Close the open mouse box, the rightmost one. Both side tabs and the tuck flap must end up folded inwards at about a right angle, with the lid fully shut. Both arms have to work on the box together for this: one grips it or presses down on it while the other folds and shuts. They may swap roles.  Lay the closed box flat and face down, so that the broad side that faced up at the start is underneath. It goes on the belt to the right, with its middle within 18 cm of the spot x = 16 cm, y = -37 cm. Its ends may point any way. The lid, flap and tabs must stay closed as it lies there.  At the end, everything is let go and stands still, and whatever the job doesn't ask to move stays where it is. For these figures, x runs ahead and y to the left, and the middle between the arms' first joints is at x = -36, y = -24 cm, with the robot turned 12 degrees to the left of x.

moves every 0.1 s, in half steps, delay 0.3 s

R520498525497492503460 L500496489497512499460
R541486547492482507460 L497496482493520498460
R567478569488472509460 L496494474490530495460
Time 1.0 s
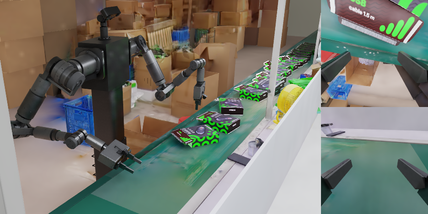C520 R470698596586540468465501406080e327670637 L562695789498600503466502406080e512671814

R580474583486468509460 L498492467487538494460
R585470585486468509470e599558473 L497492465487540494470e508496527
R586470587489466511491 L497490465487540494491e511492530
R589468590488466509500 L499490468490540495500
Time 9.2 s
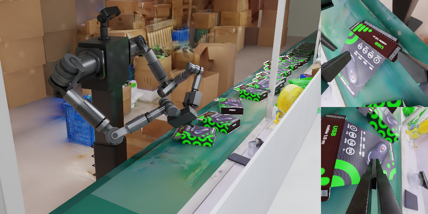C520 R547698708557565551582448476000e440674629 L539695736473585455466535587080e518667827

R498516501 L494530502
R500510500 L500524500
R500508500 L502518499
R500504500 L502508499
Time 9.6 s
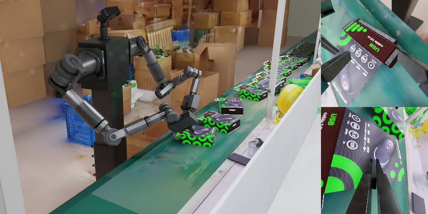C520 R546703708556565551582448476000e438676629 L537701736473585455467536587080e515669828

hold
hold
hold
L508506499493500505500
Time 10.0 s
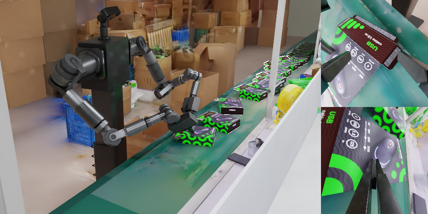C520 R547703708556565551582448476000e438676629 L537703737473585455467536587080e514670829

L517514500488500507500
L516520503485498506500
L509522501485498506500
L502522499493500503500
L500518496
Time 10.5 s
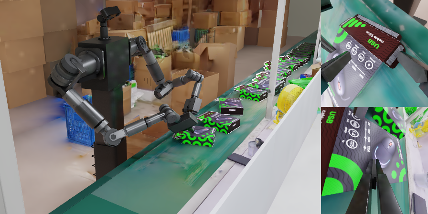C520 R547703708556565551582448476000e438676629 L539705736470580448466542584080e512671830

L498510488
L497504486
L494500485
L495500487
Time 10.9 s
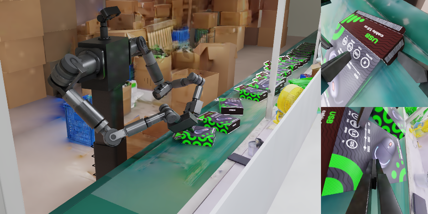C520 R547703708556565551582448476000e438676629 L540709735469578446465544583080e510672831

L497500493
hold
hold
hold
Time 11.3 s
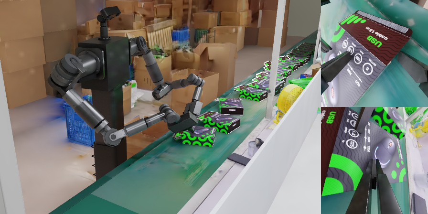C520 R547703708556565551582448476000e438676629 L539709733469578446466544583080e510672829

L497498499506498500500
L495498498514498497500
L493496498515498494500
L492494496513500495500
L492494496514502497500
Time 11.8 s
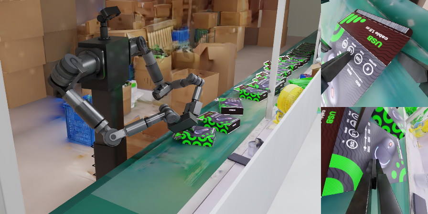C520 R547703708556565551582448476000e438676629 L539709733471581449465540585080e511672828

L495494498516500496500
L497496497509500496500
L499498496
hold
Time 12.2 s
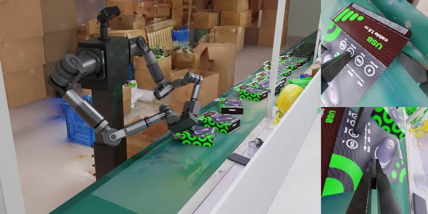C520 R547703708556565551582448476000e438676629 L538708733474587459466532589081e514670825

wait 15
R495482498
R490462497500498500500
R462474489
R432492479 L499502498
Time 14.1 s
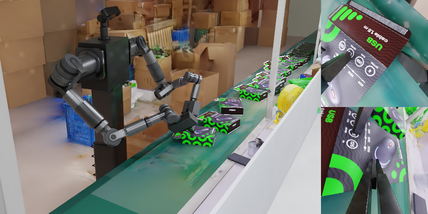C520 R545703708556566551583449476000e437676628 L538708733474588460467531589081e515670823

R420504475
R420508475
R430506477
R438508478
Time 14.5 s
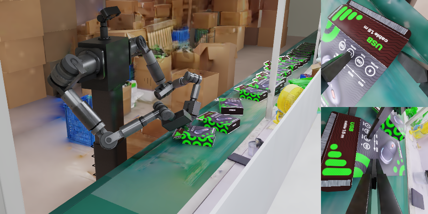C520 R534700705555565552582448477000e430679624 L538708733474588460467531589081e515670823

R466518483
R489530489498498501500
R498518494
R499504498
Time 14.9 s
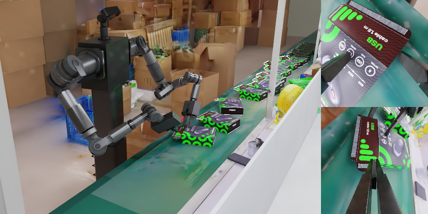C520 R521701701555565552582448477000e421683619 L538708733474588460467531589081e515670823

hold
hold
R504514499
R506528498
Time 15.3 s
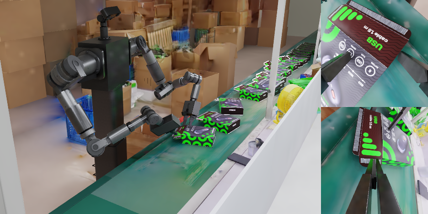C520 R522704700555566551583448478000e419684618 L538708733474588460467531589081e515670823

R507534497501502502500
R509532496
R507524502
R507516506
R506508511
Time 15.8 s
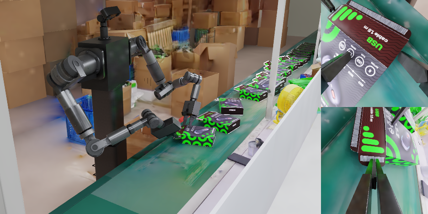C520 R523710699555566551583448477000e418684618 L538708733474588460467531589081e515670823

R505504513
R504500511
R503498507
R501498504
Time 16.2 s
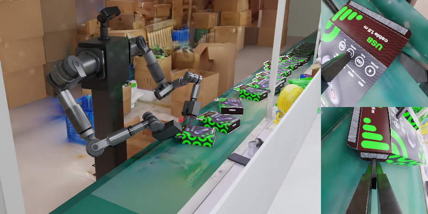C520 R524713701555566551583449477000e418684619 L538708733474588460467531589081e515670823

hold
R496498491
R494498479
R481492488
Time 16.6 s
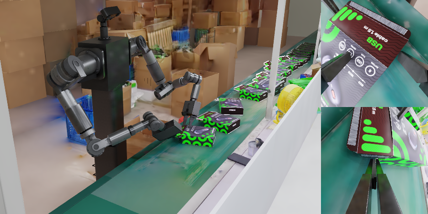C520 R524713701555566551583449477000e418684620 L538708733474588460467531589081e515670823

R468486501 L498500501
R453478511
R442474515
R464470530
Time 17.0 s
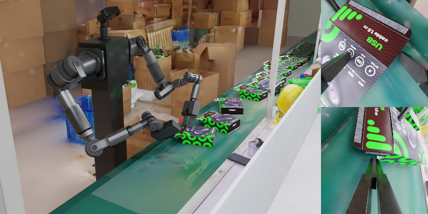C520 R520711701555566551583449477000e415685619 L538708733474588460467531589081e515670823

R489466549
R509480563
R519496568
R515504552
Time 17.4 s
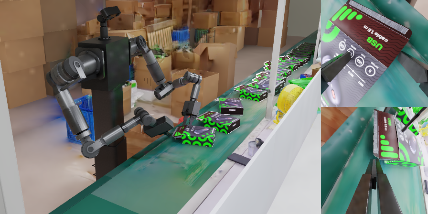C520 R512706706555567550583449477000e413686622 L538708733474588460467531589081e514670823

R510504537
R506502517
R502498506
hold
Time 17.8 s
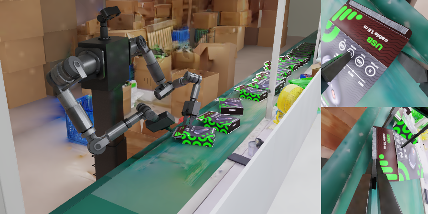C520 R515706717555566551583449477000e417686629 L538708733474588460467531589081e514670823

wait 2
R504508500
R506520500501500497500
R502524499
R497524499 L500502500
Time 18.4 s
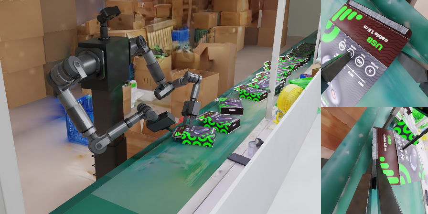C520 R517707717556565551582448477000e417686630 L538708733474588460467531589081e514670823

R500520500
R502518499
R506512498
R507508497
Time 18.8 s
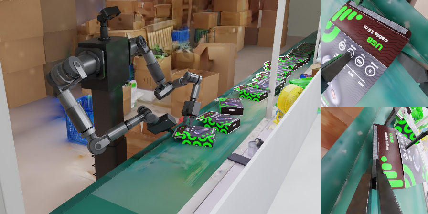C520 R517710718556565552582448477000e416686630 L538708733474588460467531589081e514670823

R509504496
R511502496
R507498497
hold
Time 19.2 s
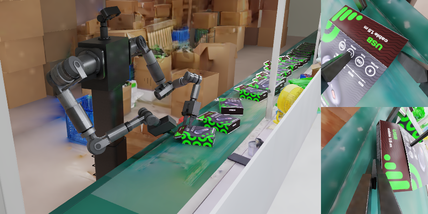C520 R518713717556565552582448477000e416686630 L538708733474588460467531589081e514670823

R489496504
R477494507
R481482505
R493474503 L500500500
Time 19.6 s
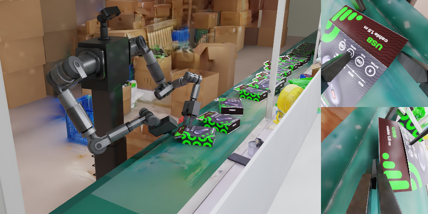C520 R519712717556565552582448477000e416686630 L538708733474588460467531589081e514670823

R511470500
R523470500
R526480501
R523494500 L500498500
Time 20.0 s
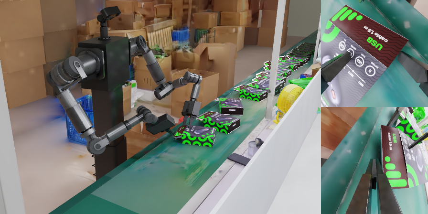C520 R516709717555566551583448477000e417686630 L538708733474588460467531589081e514670823

R513500500
R504500500
hold
hold
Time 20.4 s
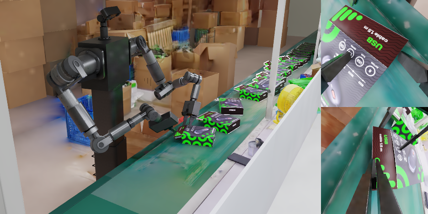C520 R520707717555566551582448477000e420685630 L538708733474588460467531589081e515670823

hold
R502504499 L503502501500512500500
R502510499499500503500 L506502504500524500500
R507520497 L510498505500524500500
R512526498 L511498502500522500500
R519530493 L507500502500512500500
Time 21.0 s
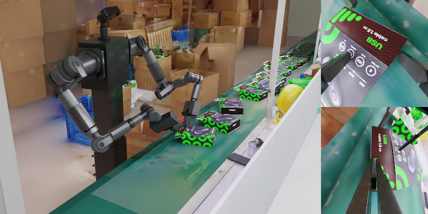C520 R521708717555566551583449477000e421685631 L539708733470588462476531592081e517667822

R523530493 L504498500
R525520493
R524512491
R523506493
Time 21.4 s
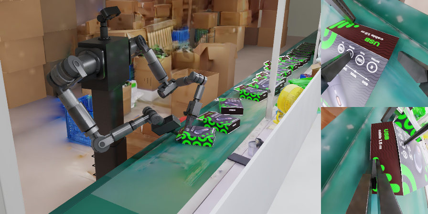C520 R525713716555566551583449477000e422684630 L540708733467588465484532594081e520665821

R519504495
R518502496
R514500497
R507500497
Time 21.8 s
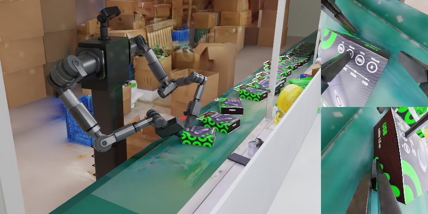C520 R530715714555566551583449477000e424683630 L540708733467588465484532594081e520665821

hold
hold
hold
R482488492502500499500 L500482504504484505500
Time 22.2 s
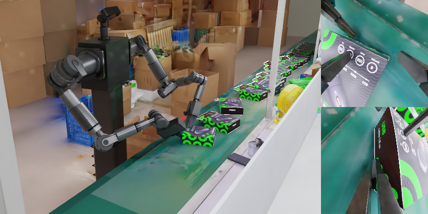C520 R531715714554566551583449477000e425683630 L540708733467588465484531594081e520665821

R467474485504498500500 L502464510505468509500
R471468445507496502500 L523456511506456511500
R482466406507498502500 L540456511509446514500
R521470398505500502500 L558474506510442515500
R553470414505498502500 L568494498507442514500
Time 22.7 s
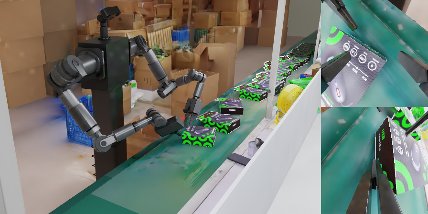C520 R526710711553564555584450478000e424683625 L540703735469587462462526589081e520665821

R584476439507498502500 L570500497507442514500
R603484457507498502500 L570498497510442515500
R596492477508498504500 L563498498509448514500
R588496488505498502500 L556496496506456511500
